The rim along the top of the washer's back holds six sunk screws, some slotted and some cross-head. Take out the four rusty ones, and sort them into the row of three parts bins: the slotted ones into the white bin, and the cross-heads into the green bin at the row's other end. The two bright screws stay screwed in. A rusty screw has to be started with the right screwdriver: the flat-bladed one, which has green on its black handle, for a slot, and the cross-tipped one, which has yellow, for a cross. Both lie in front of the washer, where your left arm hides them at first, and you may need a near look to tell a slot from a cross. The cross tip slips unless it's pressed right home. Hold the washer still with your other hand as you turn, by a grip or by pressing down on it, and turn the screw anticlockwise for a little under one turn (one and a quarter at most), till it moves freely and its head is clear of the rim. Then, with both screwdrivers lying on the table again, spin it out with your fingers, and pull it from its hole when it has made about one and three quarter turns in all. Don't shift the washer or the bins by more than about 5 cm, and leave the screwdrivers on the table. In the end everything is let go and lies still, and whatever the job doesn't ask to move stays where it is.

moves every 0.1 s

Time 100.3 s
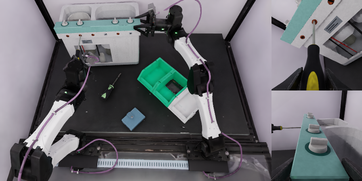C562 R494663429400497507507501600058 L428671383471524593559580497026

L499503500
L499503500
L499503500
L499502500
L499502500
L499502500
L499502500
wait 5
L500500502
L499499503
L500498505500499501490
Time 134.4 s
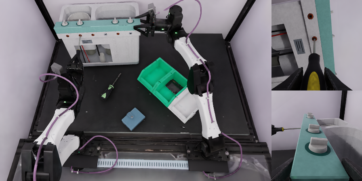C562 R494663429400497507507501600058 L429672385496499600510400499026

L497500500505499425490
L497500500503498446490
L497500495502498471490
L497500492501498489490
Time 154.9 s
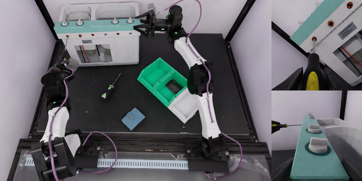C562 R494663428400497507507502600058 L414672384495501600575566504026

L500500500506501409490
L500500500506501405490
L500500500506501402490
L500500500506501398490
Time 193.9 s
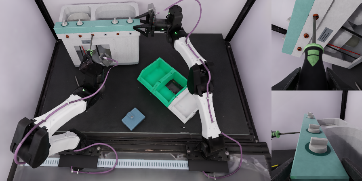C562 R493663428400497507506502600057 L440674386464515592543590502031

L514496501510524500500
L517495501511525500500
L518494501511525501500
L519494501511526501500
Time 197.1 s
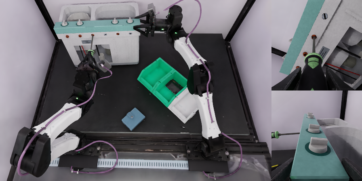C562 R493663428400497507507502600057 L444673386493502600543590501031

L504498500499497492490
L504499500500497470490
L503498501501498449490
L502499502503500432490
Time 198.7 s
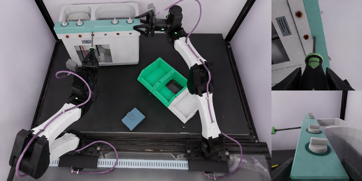C562 R493663428400497507507502600057 L446668386498495600515401495031

L497518501500503417490
L497520501498502439490
L497520501497501462490
L496519496496499488490
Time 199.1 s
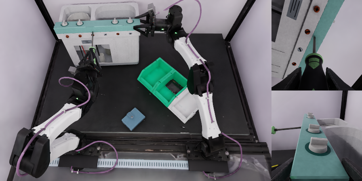C562 R493663428400497507507502600057 L446668386498493600460409493031

L496520492495498504490
L496520492494498510490
L496519491494498514490
L496522492493497516490
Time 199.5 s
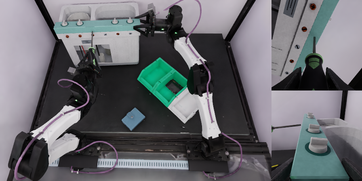C562 R493663428400497507507502600057 L446666383499490600462408491031

L496529495492497519490
L496532497491497520490
L496532499490495538490
L496528500490495556490
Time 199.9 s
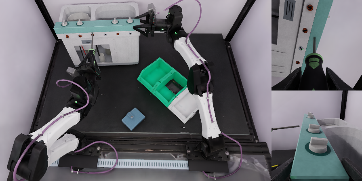C562 R493663428400497507507502600057 L447667382499491600481402491031

L496526501489494572490
L496525501489494580490
L495523501490494584490
L496519502490494586490
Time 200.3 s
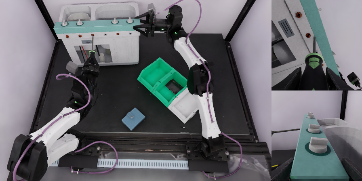C562 R493663428400497507507502600057 L446670382499496600547412497031

L496516502491494587490
L495513502491494587490
L495510502492494587490
L495510503492494587490
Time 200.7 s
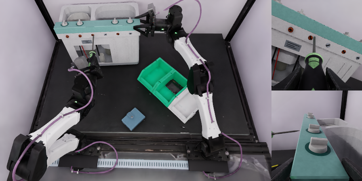C562 R493663428400497507507502600057 L446671382498499600595469502031

L495510503492494587490
L495511503491494587490
L495511504491494587490
L495511504491494586490
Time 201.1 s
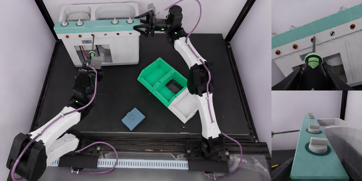C562 R493663428400497507507502600057 L446671382495500600589545504031

L495510504492494586490
L495509504493494586490
L495507503494495563490
L496505502496496541490
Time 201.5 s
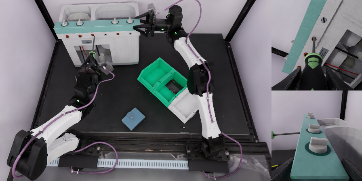C562 R493663428400497507507502600057 L446672383493501600539592502031

L496505501497496521490
L496505501498497511490
L496505501498497506490
L495505502498497504490
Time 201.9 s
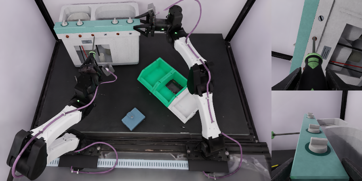C562 R493663428400497507507502600057 L446672383492501600527596501031

L496506502499497502490
L497505501
L498503501
L498502500
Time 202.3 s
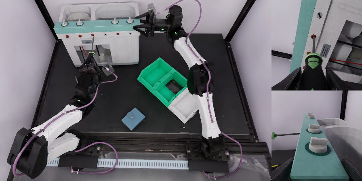C562 R493663428400497507507502600057 L445673383490501599525597501031

L499502499
L499502499
L500503499
L500503499
L500503499
L500503499
L500503499
L500503499
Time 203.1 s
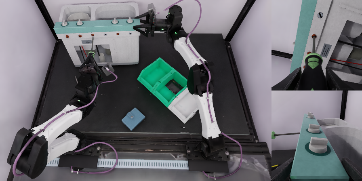C562 R493663428400497507506502600057 L445673383490501599525597501031

L500502500
hold
hold
hold
L500500501500500495490
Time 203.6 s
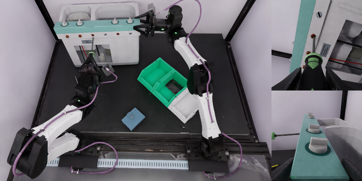C562 R493663428400497507506502600057 L445673383490501599525597501031

L500499502500500491490
L499498504500500487490
L500498505500500485490
L500497506500500485490
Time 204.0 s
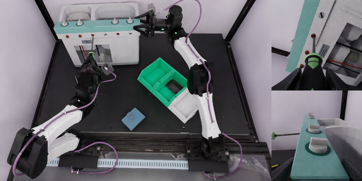C562 R493663428400497507506502600057 L445673383490501599535594502031

L500497506500500484490
L500496507500500484490
L501495507500500484490
L502494507500501488490
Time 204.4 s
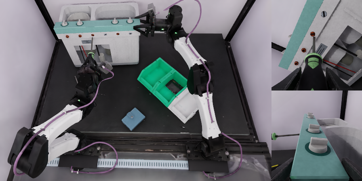C562 R493663428400497507506502600057 L444674384489503599548588503031

L502492506500501492490
L502492506500501496490
L503492505
L503492505
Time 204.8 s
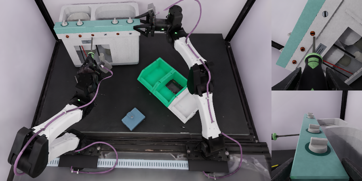C562 R493663428400497507506502600057 L444674384489503599552585503031

L503491505
L502493504
L502496503
hold
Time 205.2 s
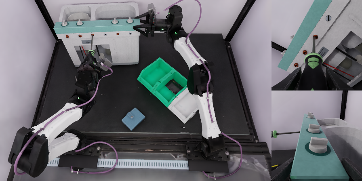C562 R493663428400497507506502600057 L445672385490503599553585503031

L501502501
hold
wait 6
L499498501
L499498504
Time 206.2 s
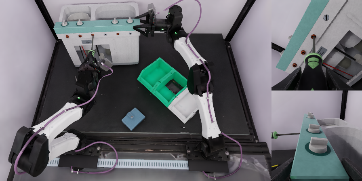C562 R493663428400497507506502600057 L445672385490504599552585502031

L499498507500499500490
L500499506
L501500503
hold
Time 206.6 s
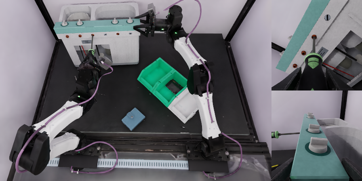C562 R493663428400497507507502600057 L445672387489504599552585502031

hold
L500500502501500495490
L499501502502501491490
L499501502503501470490
L499501502504502451490
L499501502505502434490
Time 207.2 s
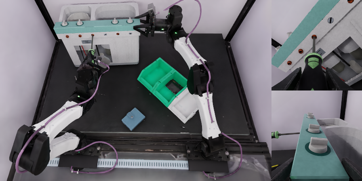C562 R493663428400497507507502600057 L445672387490505599571570504031

L499501501505502425490
L500501501505502420490
L500501501505502416490
L500501501505502414490
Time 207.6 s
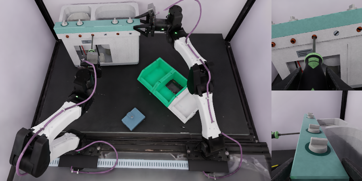C562 R493663428400497507507502600057 L445672387494505600599512505031

L500501501505502414490
L500501501505502412490
L500501501505502412490
L500502501506501412490
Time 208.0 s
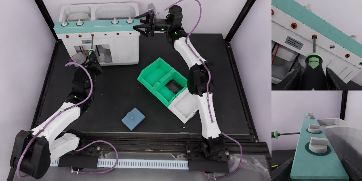C562 R493663428400497507507502600057 L445672386497505600582442505031

L500502501506501411490
L500502501506501411490
L500502501507501411490
L499501501507501410490
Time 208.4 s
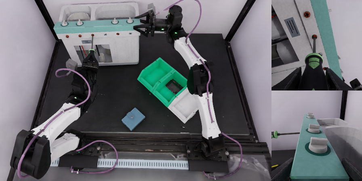C562 R493663428400497507507502600057 L445672386499501600522402502031

L499501501507501409490
L499500501506501431490
L499500501505501451490
L499500496504501477490
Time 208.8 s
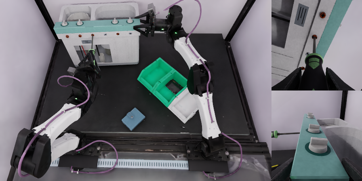C562 R493663428400497507507502600057 L445672386498499600468405498031

L500500492503500495490
L500501490502500504490
L501504488501500508490
L499504486501499511490
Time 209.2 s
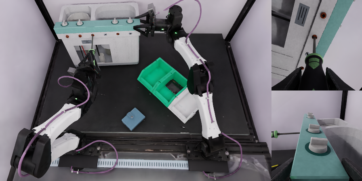C562 R493663428400497507506501600057 L445672386498499600466406498031

L499506486501500513490
L499507486501500515490
L499507487500499531490
L499507488499499547490
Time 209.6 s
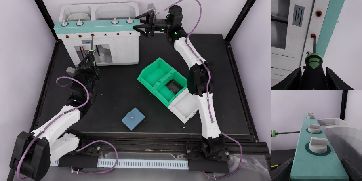C562 R493663428400497507506501600057 L445671384499497600481402496031

L500509493496498563490
L500515497493497571490
L500516497493497576490
L500511497494497577490
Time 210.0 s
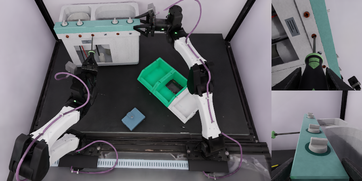C562 R493663428400497507506501600057 L445673384499500600539408500031

L499506498495497578490
L499503498495497578490
L499501499496497578490
L498502499495497578490
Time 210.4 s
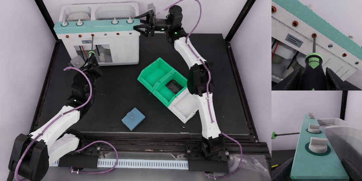C562 R493663428400497507506501600057 L445672384498503600588453503031

L498504499495497578490
L498505499495497579490
L498505499495497579490
L499505500494497579490
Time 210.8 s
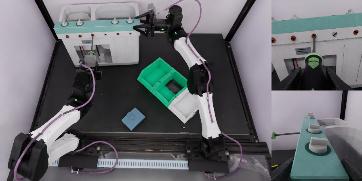C562 R493663428400497507506501600057 L445673384495504600598520504031

L498504500495496578490
L498502500495496578490
L498500500496497577490
L498497499498497576490
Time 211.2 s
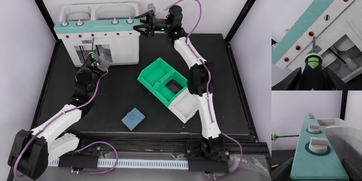C562 R493663428400497507506501600057 L445674384492506600561579501031

L498496499499498556490
L499497498500498537490
L499499498501498520490
L499500498501498511490
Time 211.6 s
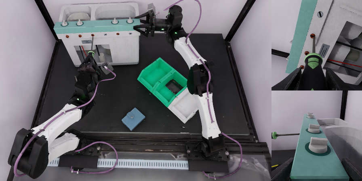C562 R493663428400497507506501600057 L445673384490503599530595500031

L499501498501498507490
L499502498501498504490
L499503498500499503490
L499505498
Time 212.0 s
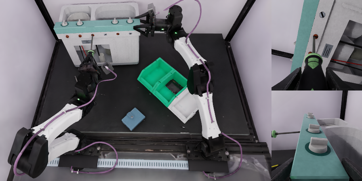C562 R493663428400497507506501600057 L445671384489501599526597502031

L499507498
L499507498
L500505499
hold
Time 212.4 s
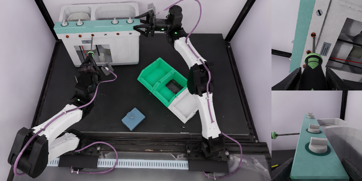C562 R493663428400497507506501600057 L444673384489502599524597501031

hold
hold
L502499501500500507490
L503497503499500514490
L502497503500500513490
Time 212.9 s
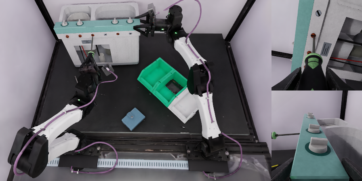C562 R493663428400497507506501600057 L445673384489502599519598500031

L501497503500500510490
L501495502501500505490
L500495502
L500496502
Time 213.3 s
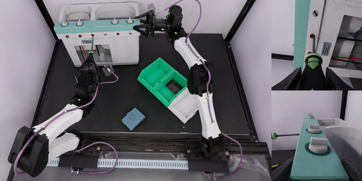C562 R493663428400497507506501600057 L445673384489502599513599500031

L500496502
L500496502
L500497502
L501497501
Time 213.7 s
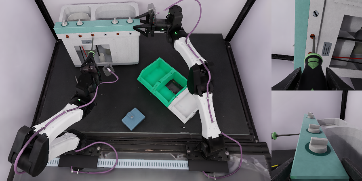C562 R493663428400497507506501600057 L445673384489502599512599500031

L501496501
L501496501
L500496501
L500496501
L500496500
L500496501
L500497501
L499498500
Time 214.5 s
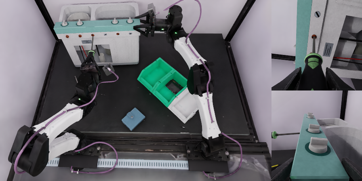C562 R493663428400497507506501600057 L445672385489501599513599501031

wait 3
L499501500499499500490
L498501501
L498500501
hold
L498502501
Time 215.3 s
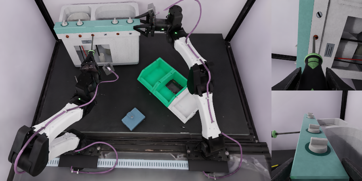C562 R493663428400497507506501600057 L445671385489500599513599501031

L498503501
L498503501
L499503500
L499503500
L499503500
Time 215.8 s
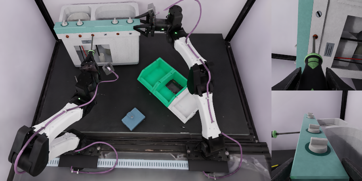C562 R493663428400497507506501600057 L445672385489501599512599500031

L500502500
hold
hold
hold
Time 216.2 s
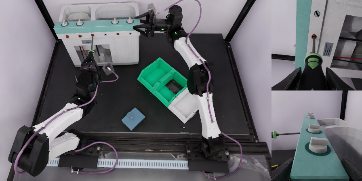C562 R493663428400497507506501600057 L445672385489502599512599500031

hold
L500500501
L499499502
L500499505
L500499507500499500490
L501499506
L500499503
